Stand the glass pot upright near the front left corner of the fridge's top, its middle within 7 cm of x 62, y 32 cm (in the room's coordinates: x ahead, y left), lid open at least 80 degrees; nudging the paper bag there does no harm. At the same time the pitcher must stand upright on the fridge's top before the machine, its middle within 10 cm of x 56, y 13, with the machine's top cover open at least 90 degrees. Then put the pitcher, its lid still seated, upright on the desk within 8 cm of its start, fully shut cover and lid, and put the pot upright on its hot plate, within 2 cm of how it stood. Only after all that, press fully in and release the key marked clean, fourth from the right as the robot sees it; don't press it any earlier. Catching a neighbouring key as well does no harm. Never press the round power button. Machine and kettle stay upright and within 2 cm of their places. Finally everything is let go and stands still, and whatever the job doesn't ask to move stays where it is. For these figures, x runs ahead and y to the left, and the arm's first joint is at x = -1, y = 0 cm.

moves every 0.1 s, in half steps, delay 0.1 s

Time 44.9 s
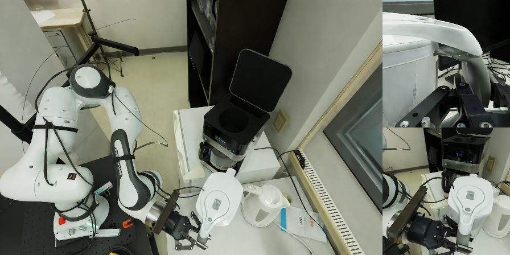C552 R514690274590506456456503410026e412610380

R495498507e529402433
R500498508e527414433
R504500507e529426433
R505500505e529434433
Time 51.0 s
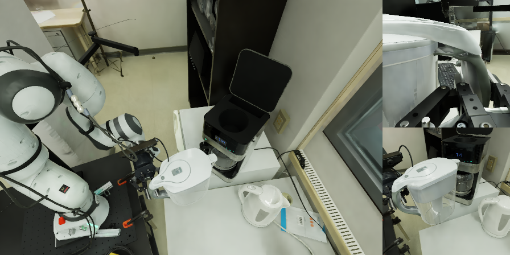C552 R465676309540505408408507461026e404565331

R431462551497492507490
R432462557497488507490
R444466546497490507490
R450466557497486505490
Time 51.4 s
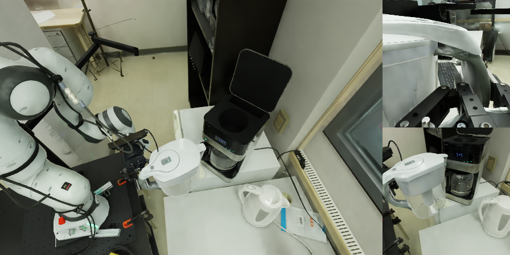C552 R455673318544505410410506456025e399564330

R457466568497484505490
R466470554497488507490
R477470566497484507490
R484470575497480507490
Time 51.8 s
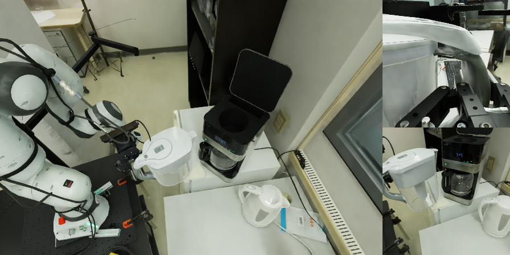C552 R451671327552505415415507449025e396564330

R487472560497484505490
R499474567497482505490
R513478575495478503490
R517480566493480504490
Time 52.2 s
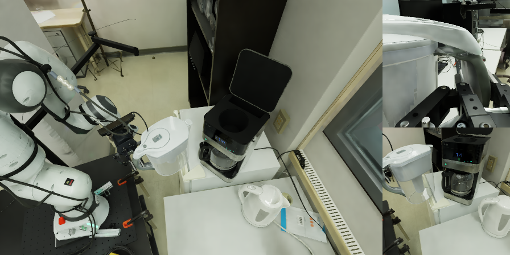C552 R451669336559507420419507441025e395564331

R529484572493478504490
R538490578493476504490
R537494572493478504490
R544502577493480504490
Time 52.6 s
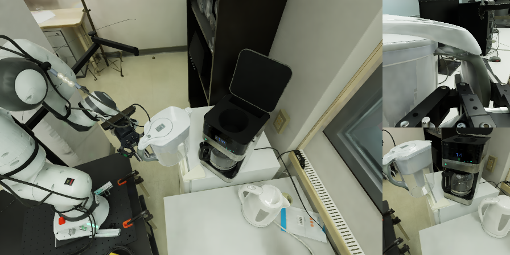C552 R456667346567506426426508434025e395564333

R549510580493480505490
R545512571495484505490
R553516569495486507490
R562520567495488507490
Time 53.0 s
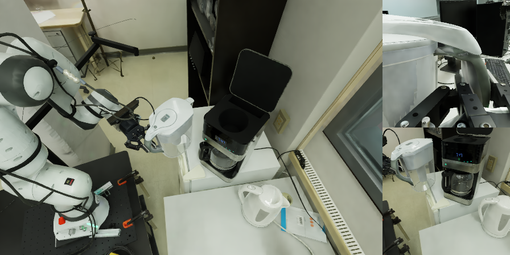C552 R462668355573505432432508427025e396566337

R557518558495490507490
R562522557495494505490
R565526560495494505490
R553522551495494507490
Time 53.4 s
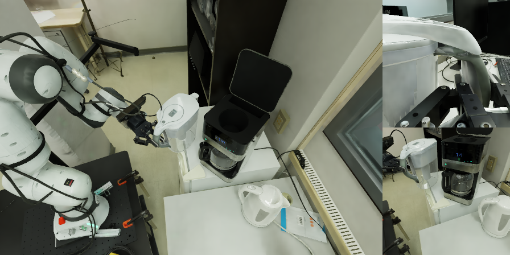C552 R471670363576505435435508425025e398568342

R555528552495496507490
R555528552495496507490
R546524546495496507490
R545526542495496505490
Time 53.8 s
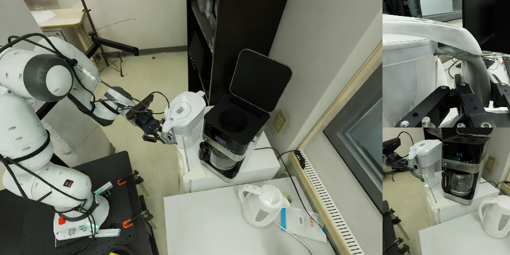C552 R478673368576505436436508424025e401571348

R540526539495496505490
R536524536495496505490
R533522534495498507490
R529520531495498507490
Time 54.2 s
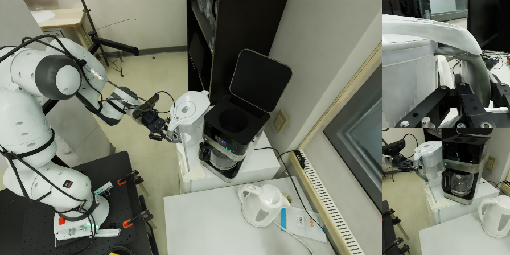C552 R483676372577504436436508424025e404574352

R526516527495498507490
R524514526495496507490
R523514524495496507490
R521514524495496507490
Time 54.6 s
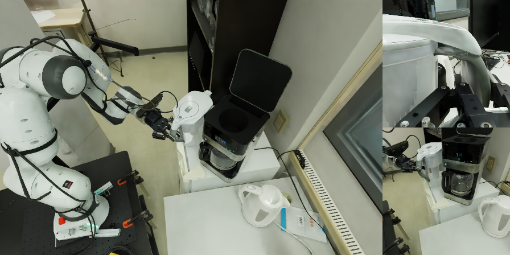C552 R485678374576504436436507424025e405576355

R520512520495496507490
R516510519495496507490
R511508516495496507490
R509506515495496507490
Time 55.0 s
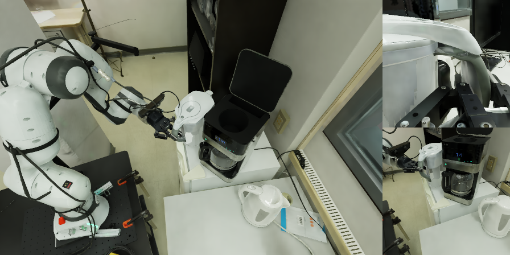C552 R487679375576504436435507424025e406577356

R509504513495496507490
R507504513497496507490
R506502509
R504502507
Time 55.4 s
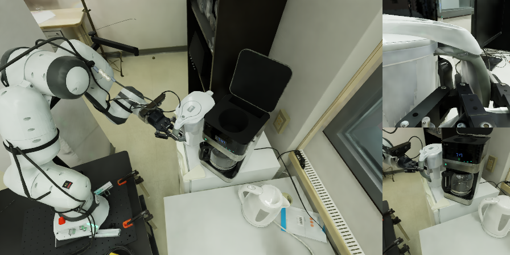C552 R488679376577506436436505423025e406578356

hold
hold
hold
hold
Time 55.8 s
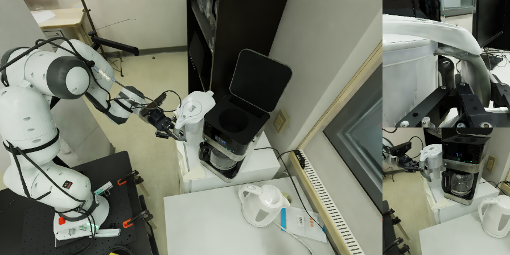C552 R488680377577506437437504423025e406578356

hold
hold
hold
hold
hold
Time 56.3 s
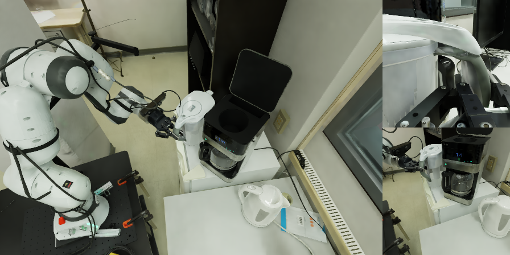C552 R488680377577506437437504423025e406578357

hold
R501504496498502498490
R501508494
R504516489494504499490
R505522487492506500490
R508526488491506498490
R506526491493506497490
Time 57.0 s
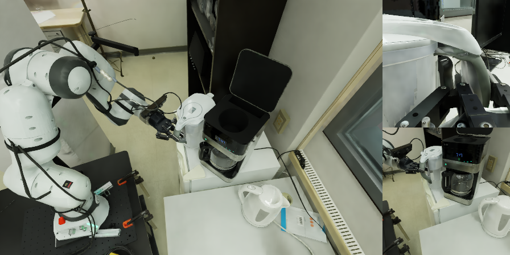C552 R489682375577504436436502423025e406579358

R505520495496506499490
R504516497
R502514498
R499512496
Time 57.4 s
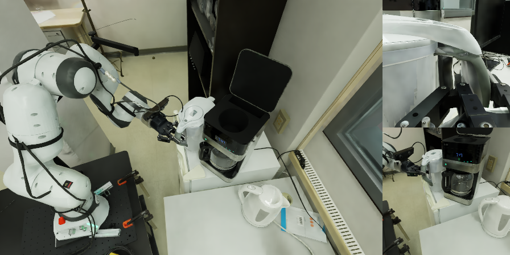C552 R490685375576503436436499424025e407582361

R499514494
R498514492
R498512492
R496512493
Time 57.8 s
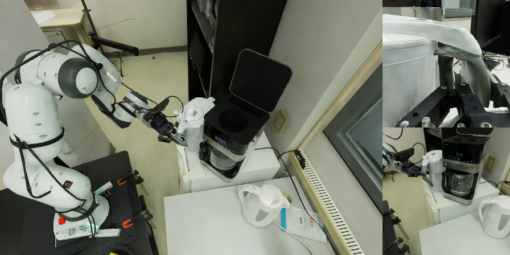C552 R490686375576502435435499424025e408583362

R497512495
R497512495
R497510495
R495508495
R495506495
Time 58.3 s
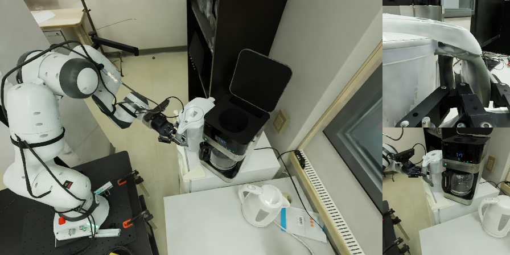C552 R490687375576502435435500424025e408584363

R495504495
R495504495
R495504497
R495504497
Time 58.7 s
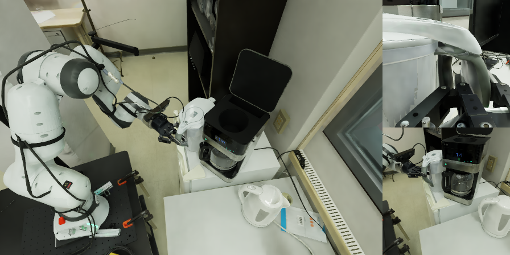C552 R490687375575502434434501425025e408584363

R497504496
hold
hold
hold
R500502498500500500514
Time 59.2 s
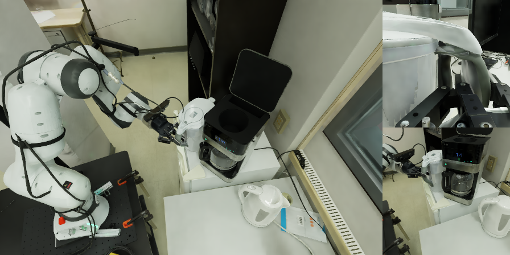C552 R490687374575502434434500425025e409584363

R500502500500500500513
R500502500500500500513
hold
hold
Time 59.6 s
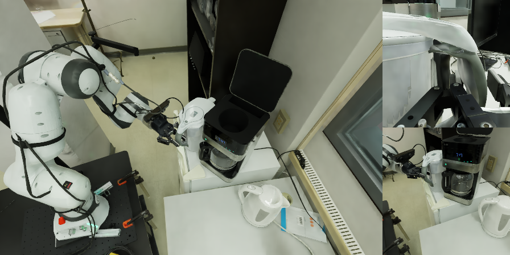C552 R490688374575502434434501425038e409584363

R499498504
R499498504
R500496502
R500496502
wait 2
R495498505
R489500508
R472500524
R455498540
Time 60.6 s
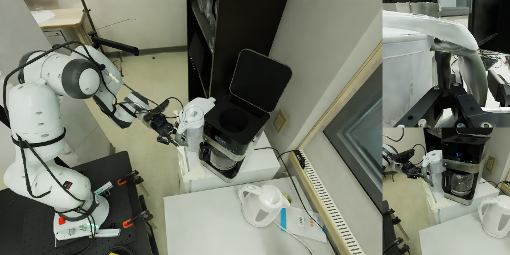C552 R489688375575503434434501425038e408584364

R439496553
R431496561
R434498548503502505500
R441498532508506511500
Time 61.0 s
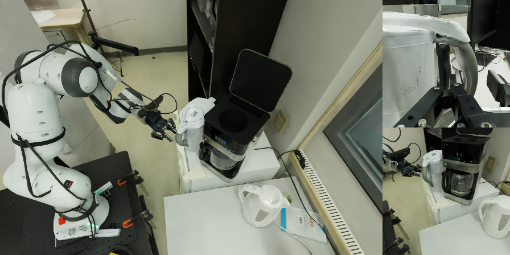C552 R480688382575505434434502425038e406584365

R455496507518510519500
R465490487526514525500
R469488476535516534500
R471488469540516539500
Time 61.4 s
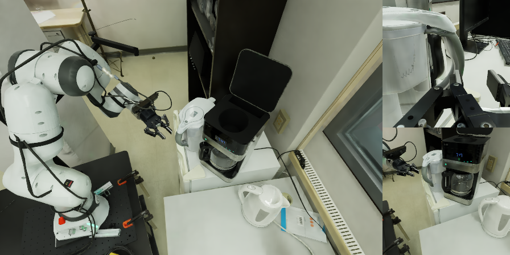C552 R472689384570516430429504430038e404582362

R470488461542514538500
R467488458542512538500
R463492456542510538500
R459494457542510538500
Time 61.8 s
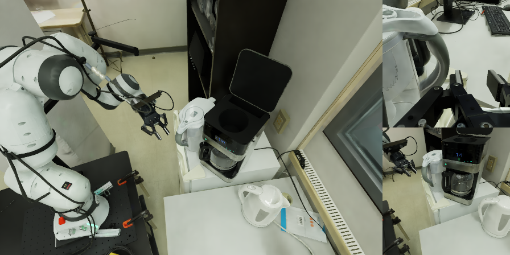C552 R468688381558541429421505439038e404573350

R461494457542510538500
R465496456544510536500
R476498450544510536500
R485502444546508536500
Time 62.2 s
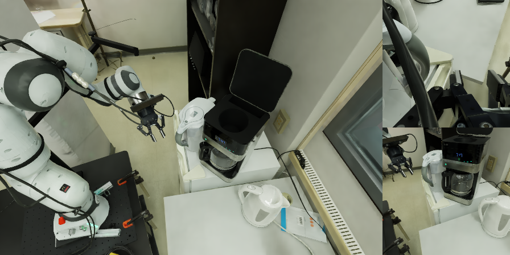C552 R463687376541566437414503448038e401565333

R499506435546508536500
R508508429547508533500
R519512423547508533500
R525514422549508531500
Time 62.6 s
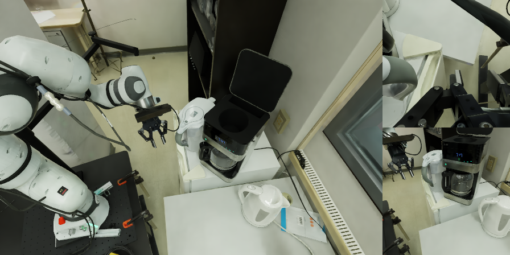C552 R465688367524583450410499456038e398562318

R536516423551508529500
R543518428552508526500
R527512452538504517500
R533512459538502515500
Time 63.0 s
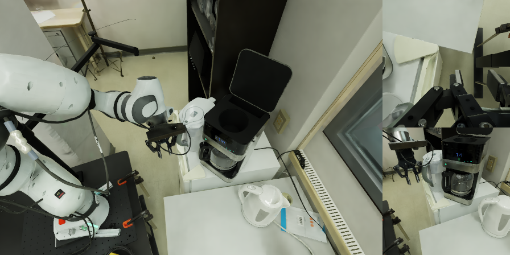C552 R472690357510594466407496462038e397561307

R538514464542504514500
R531514473535502511500
R542514467536504509500
R549512472542506508500
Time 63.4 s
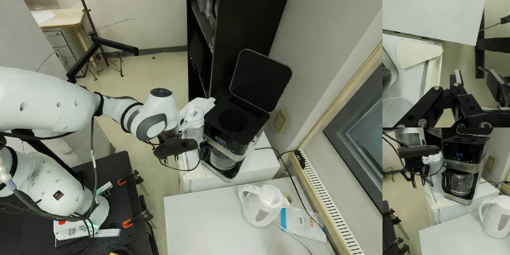C552 R480691350501599484406495467038e397561302

R556512476549508509500
R564510475551512508500
R568508484550512504500
R572508494547514503500
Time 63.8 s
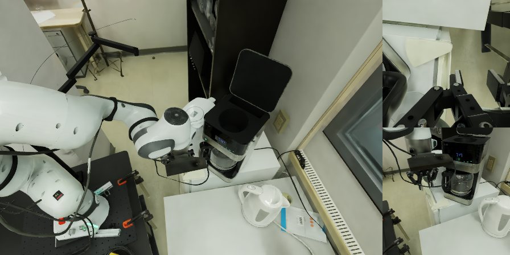C552 R487692346494599511403497476038e400562299

R576508501545514501500
R578508501543514500500
R581510496541514500500
R578510492539514500500
